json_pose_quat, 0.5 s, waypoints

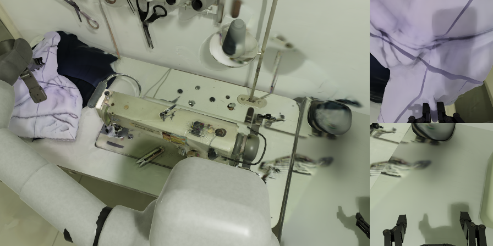R 262 -442 179, 78 28 -56, 35 -94 2, 72. L 454 720 153, 35 31 -88, -66 75 0, 10. Camera -35 22 1131, 40 12 -91, 28 -96 0
{"right": {"position": [0.262, -0.442, 0.179], "rotation": [0.073, -0.868, -0.164, -0.463], "gripper": 0.072}, "left": {"position": [0.454, 0.720, 0.153], "rotation": [0.227, -0.343, 0.908, 0.083], "gripper": 0.010}}

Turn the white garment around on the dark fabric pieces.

{"left": {"position": [0.460, 0.721, 0.155], "rotation": [0.234, -0.328, 0.912, 0.081], "gripper": 0.000}}
